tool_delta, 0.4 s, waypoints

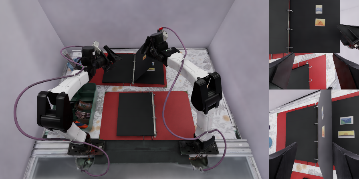R 62 637 650, -23 52 82, 88 47 -5, 66. L -119 632 574, 55 39 73, 59 -81 -1, 80. Camera 852, -2 86 52, 100 2 0

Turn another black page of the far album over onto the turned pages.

R497488501503501505499 L502496497500498500501
